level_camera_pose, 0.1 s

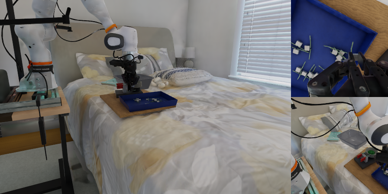R -88 239 1094, 0 100 1, -73 -1 68, 16. Camera 344, 0 25 97, 100 0 0
R478560523500600501427499568016

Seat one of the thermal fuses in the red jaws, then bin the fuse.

R468557527503600500412503547000
